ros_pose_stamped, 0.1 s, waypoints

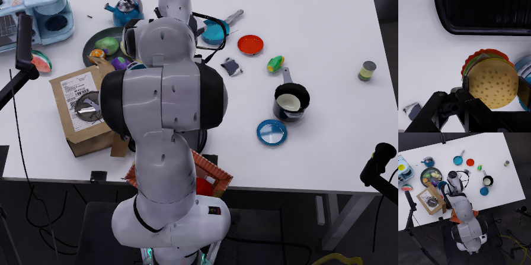R 528 29 164, 1 1 -100, 0 100 1, 62. Camera -352 -80 1293, 52 3 -86, 5 -100 0
pose: {position: {x: 0.5279, y: 0.0287, z: 0.1643}, orientation: {x: 0.002, y: 1.000, z: 0.004, w: 0.004}}
gripper: {position: 0.0615}

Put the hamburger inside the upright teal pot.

pose: {position: {x: 0.5549, y: 0.0869, z: 0.1764}, orientation: {x: 0.004, y: 1.000, z: 0.001, w: 0.001}}
gripper: {position: 0.0208}
